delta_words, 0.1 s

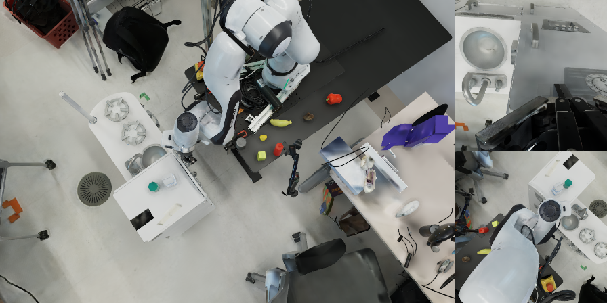R -197 1385 275, -16 98 -15, 67 -1 -74, 0. Camera 2027, -1 98 21, 100 1 0

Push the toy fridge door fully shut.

R left 9 down 2 near 2 tipaway 1
